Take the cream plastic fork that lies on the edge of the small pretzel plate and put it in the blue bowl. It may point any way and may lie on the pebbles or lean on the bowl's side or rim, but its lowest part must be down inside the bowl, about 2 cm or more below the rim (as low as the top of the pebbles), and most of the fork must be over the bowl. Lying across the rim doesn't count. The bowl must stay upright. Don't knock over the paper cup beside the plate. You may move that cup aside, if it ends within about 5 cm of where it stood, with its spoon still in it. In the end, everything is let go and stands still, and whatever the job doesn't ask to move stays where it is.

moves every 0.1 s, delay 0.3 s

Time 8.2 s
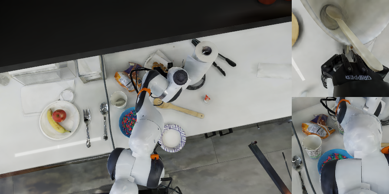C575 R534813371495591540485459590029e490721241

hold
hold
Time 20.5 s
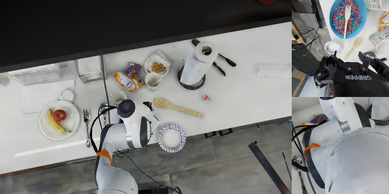C575 R508773295528596505498495600087e472661185

hold
hold
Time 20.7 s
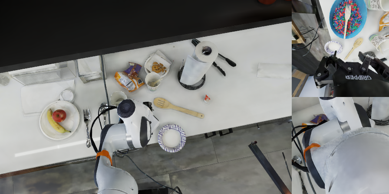C575 R508773295528596505498495600087e472661185

hold
hold
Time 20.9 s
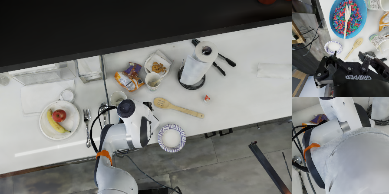C575 R508773295528596505498495600087e472661185

hold
hold
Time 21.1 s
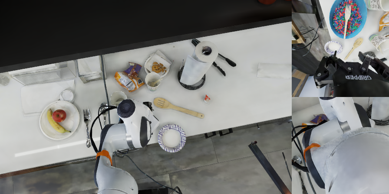C575 R508773295528596505498495600087e472661185

done
